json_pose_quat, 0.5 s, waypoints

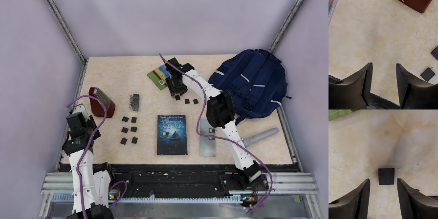R 464 -13 29, 31 13 -94, 35 -94 -1, 39. L 195 387 130, 62 29 -73, 42 -91 0, 36. Camera -156 21 970, 49 3 -87, 1 -100 -3
{"right": {"position": [0.464, -0.013, 0.029], "rotation": [0.036, -0.970, -0.173, -0.166], "gripper": 0.039}, "left": {"position": [0.195, 0.387, 0.130], "rotation": [0.081, -0.907, -0.199, -0.361], "gripper": 0.036}}

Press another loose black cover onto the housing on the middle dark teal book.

{"right": {"position": [0.466, -0.016, 0.026], "rotation": [0.032, -0.971, -0.174, -0.163]}, "left": {"position": [0.194, 0.386, 0.130], "rotation": [0.082, -0.908, -0.201, -0.359]}}
